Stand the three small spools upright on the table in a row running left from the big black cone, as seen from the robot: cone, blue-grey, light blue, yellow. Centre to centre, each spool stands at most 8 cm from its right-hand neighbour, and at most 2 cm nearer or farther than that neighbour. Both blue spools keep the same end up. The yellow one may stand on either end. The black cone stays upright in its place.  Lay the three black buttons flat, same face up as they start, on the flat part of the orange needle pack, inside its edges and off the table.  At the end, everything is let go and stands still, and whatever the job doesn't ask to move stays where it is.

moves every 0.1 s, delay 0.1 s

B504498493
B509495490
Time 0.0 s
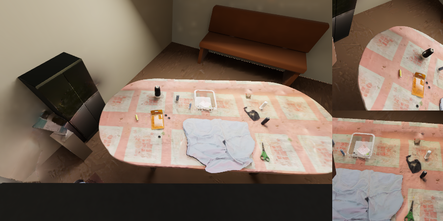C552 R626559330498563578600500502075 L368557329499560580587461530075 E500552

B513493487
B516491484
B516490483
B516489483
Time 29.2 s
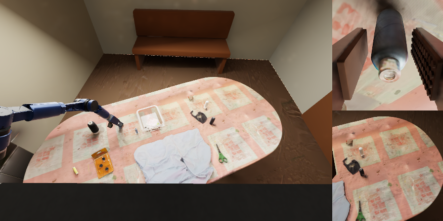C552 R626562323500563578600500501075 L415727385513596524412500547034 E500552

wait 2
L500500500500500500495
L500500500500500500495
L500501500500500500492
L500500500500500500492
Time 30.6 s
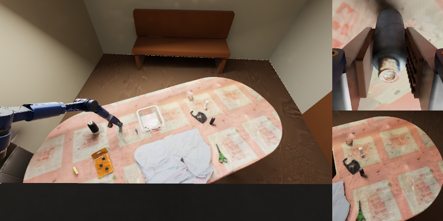C552 R626562323500563578600500501075 L415727384512596524412500547020 E500552

L495479497
L492474494
L480481485500502500500
L471490477499502501500
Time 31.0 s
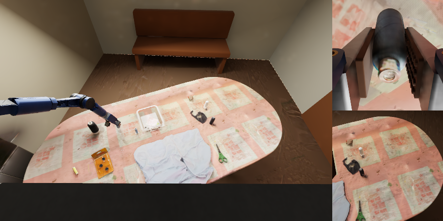C552 R627562322500563578600500501075 L412718381513596524412500548020 E500552

L462497468498502501500
L458499464498503501500
L454501462498502501500
L454501463499502501500
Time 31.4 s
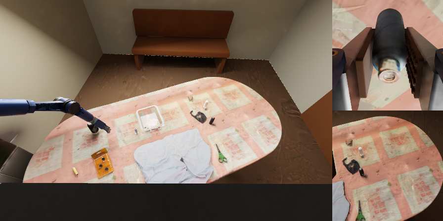C552 R626562323500563578600500501075 L395717367513597521414500551020 E500552

L450502469499502501500
L447502476499503501500
L447505492500502500500
L449507506501501499500
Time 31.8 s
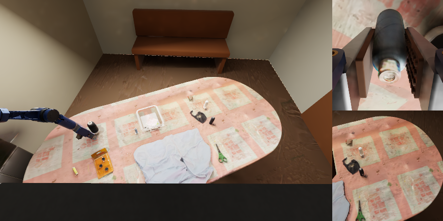C552 R626562323500563578600500501075 L374718358514597519417500556020 E500552

L454507516502500499500
L458508520502500499500
L472511519
L483513517501500499500
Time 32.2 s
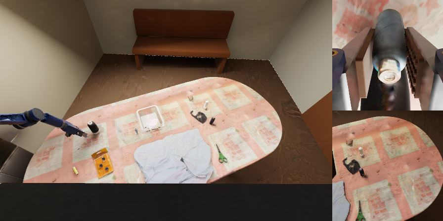C552 R626562323500563578600500501075 L357721366515596522418500557020 E500552

L496514514
L502515510
L504511505
L502507501
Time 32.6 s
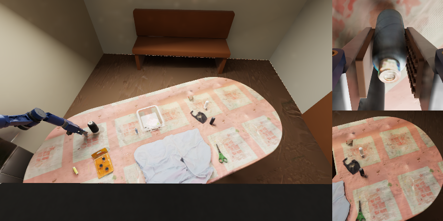C552 R626562323500563578600500501075 L357727371516596523418500558020 E500552

L501504500
hold
hold
hold
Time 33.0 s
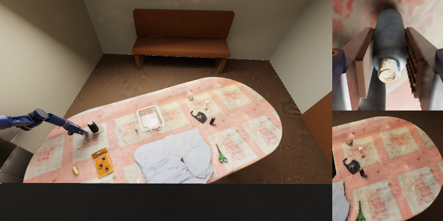C552 R626562323500563578600500501075 L357727371516596523418500558020 E500552

L500500500500500500517
L500500500500500500517
L498494495500500500513
L496488490
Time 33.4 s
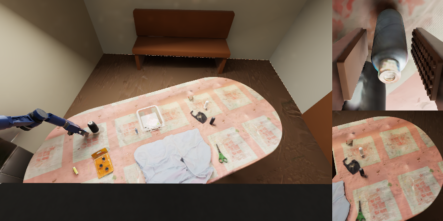C552 R626562323500563578600500501075 L357727370516596522418500558036 E500552

L493479483499499501500
L493473477
L502475478499501501506
L512481478498501501506
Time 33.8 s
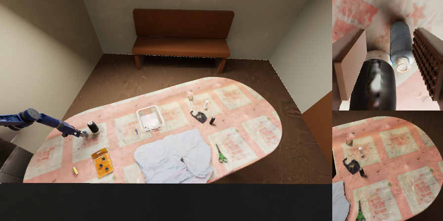C552 R626562323500563578600500501075 L355718361514597521418500557037 E500552

L531488479
L546493481499501501500
L557496490
L560497499
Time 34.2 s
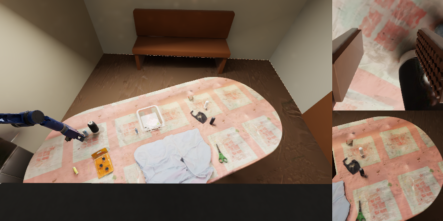C552 R626562323500563578600500501075 L372714353513597519418500557041 E500552

L561498506501503500500
L561499510501503500500
L562499512501502499500
L562500512501502499500
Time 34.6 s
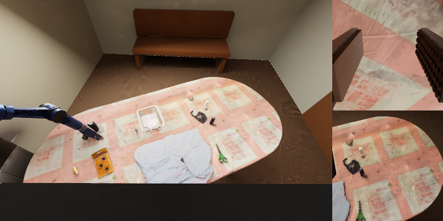C552 R626562323500563578600500501075 L398714356514597519419500558041 E500552

L561500512502502499500
L562499513502502499500
L560499512501502499500
L558499511
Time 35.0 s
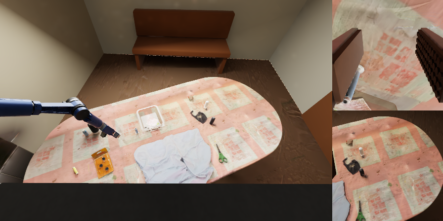C552 R626562323500563578600500501075 L423714361515597521420500560041 E500552

L548500509501502499500
L539500508
L525500505
L517500502
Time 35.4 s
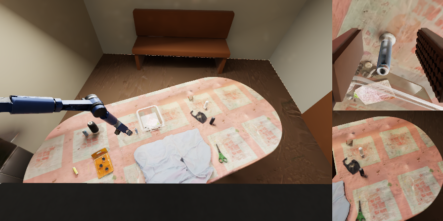C552 R626562323500563578600500501075 L440714363517596521421500562041 E500552

L508500501
hold
hold
hold
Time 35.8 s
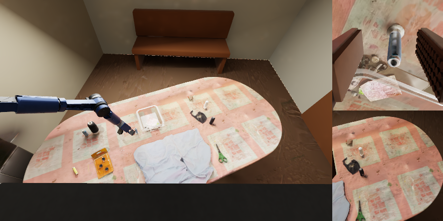C552 R626562323500563578600500501075 L441714364516596521421500562041 E500552

hold
L502505504
L503510509
L506517513500500500495
L508522516500500500495
L510523514500500499492
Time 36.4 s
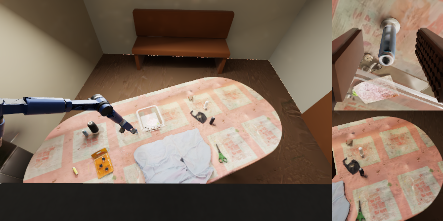C552 R626562323500563578600500501075 L443720370516596522421499562037 E500552

L510522512500499499492
L508517507500499500493
L506511504
L503505502
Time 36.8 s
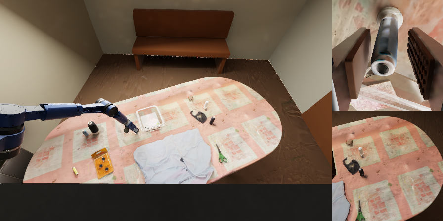C552 R626562323500563578600500501075 L446727374517596522421500562028 E500552

hold
hold
hold
L500500500500500500495
L500500500500500500495
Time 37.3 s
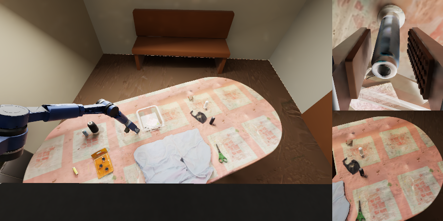C552 R626562323500563578600500501075 L446727374517596522421500562027 E500552

L500500500500500500492
L500500500500500500492
L500500500500500500492
L500500500500500500492
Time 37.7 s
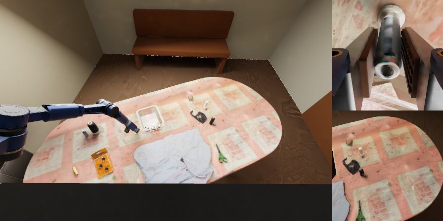C552 R626562323500563578600500501075 L446727374517596522421500562015 E500552

L500500500500500500493
L500501499500500500494
L500500500500500500495
L500500500500500500495
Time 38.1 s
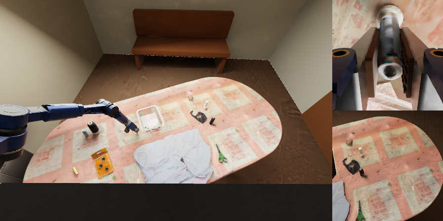C552 R626562323500563578600500501075 L446727374517596522421500561013 E500552

L500492500500500500506
L500484500
L493477500
L487474497
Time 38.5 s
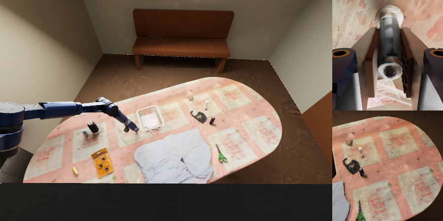C552 R626562323500563578600500501075 L446722373517596522421500561013 E500552

L470483493499500501500
L456493488
L446498484
L441500482499499501500
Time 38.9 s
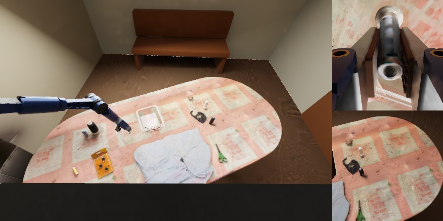C552 R626562323500563578600500501075 L430717369516596521421500561013 E500552

L439500482
L439500482499498501500
L439500481
L440500481499499501500
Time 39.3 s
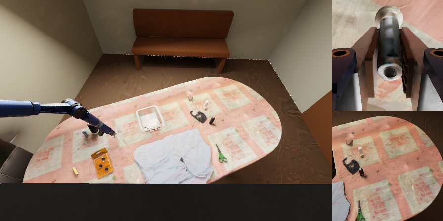C552 R626562323500563578600500501075 L405717361515597520420500560013 E500552

L439501482498498501500
L439501483
L438502488
L437504492
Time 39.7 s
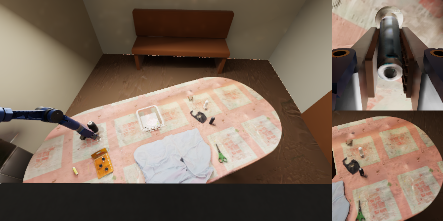C552 R626562323500563578600500501075 L381717354515597518420501560013 E500552

L437506500501497500500
L438506506502497500500
L444507509501498499500
L449507512501498499500
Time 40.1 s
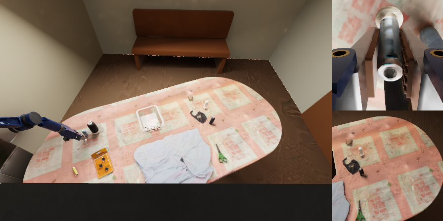C552 R626562323500563578600500501075 L355719357515597520419500559013 E500552

L464510512502498499500
L476512512
L491514511
L501515511
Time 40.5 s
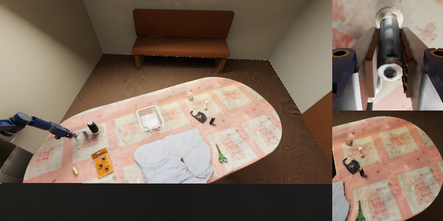C552 R626562323500563578600500501075 L343724363515596522418500557013 E500552

L504512506
L503508502
L501504501
hold
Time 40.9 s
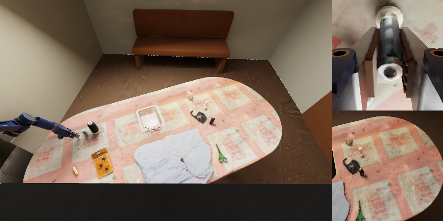C552 R626562323500563578600500501075 L344727365516596522418500557013 E500552

hold
hold
L500500500500500500520
L500500500500500500520
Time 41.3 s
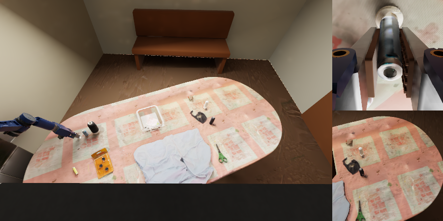C552 R626562323500563578600500501075 L344727365516596522418500557017 E500552

L499495495500500500515
L497489491
L492480483499499500500
L491473477
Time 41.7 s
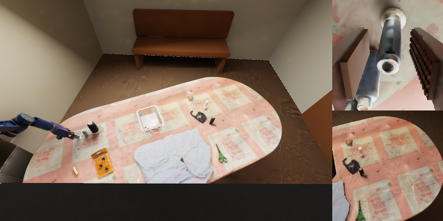C552 R626562323500563578600500501075 L344723361516596522418501557031 E500552

L493478475497495503510
L497485475494490504510
L504494474491484504507
L507502473489478505500
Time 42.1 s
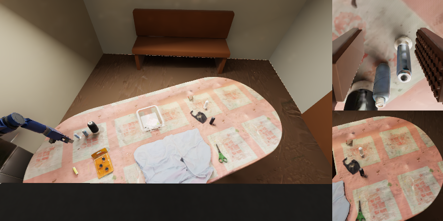C552 R626562323500563578600500501075 L341717349508599515409501541040 E500552

L512506472488477505500
L513506472487477504500
L514506472487477502500
L514506472487476500500
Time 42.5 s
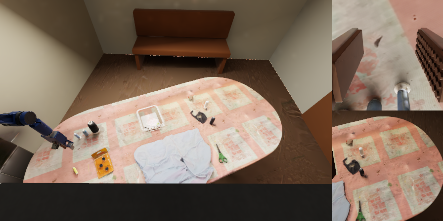C552 R626562323500563578600500501075 L347719335500600496400500505040 E500552

L513506471487475499500
L513507471487474498500
L513507471486475496500
L514507470487475495500
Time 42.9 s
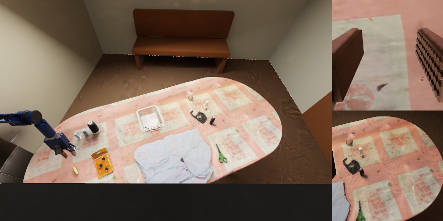C552 R626562323500563578600500501075 L353722323509597477405501467040 E500552

L513507471488475494500
L511506472489476493500
L509506477491480494500
L508505480493484495500
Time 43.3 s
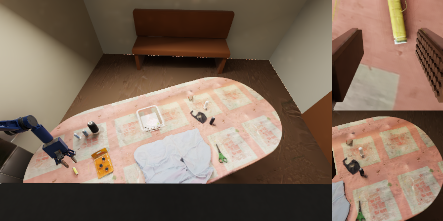C552 R626562323500563578600500501075 L358724312527591468422501437040 E500552

L506503487496489497500
L502502492498494498500
L501501497
hold
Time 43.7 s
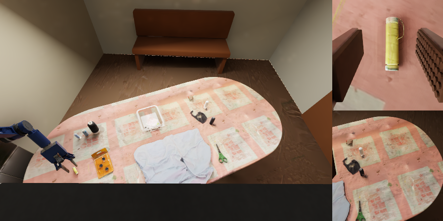C552 R626562323500563578600500501075 L359725308534588467430501429040 E500552

hold
hold
L500507499500501500495
L500513498500501500495
L501516498499501500492
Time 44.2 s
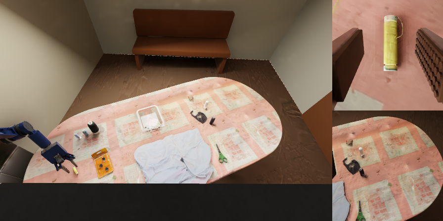C552 R626562323500563578600500501075 L359727308534588467429501429036 E500552

L501517499499501500494
L502513499500500500495
L502508499
L501503500
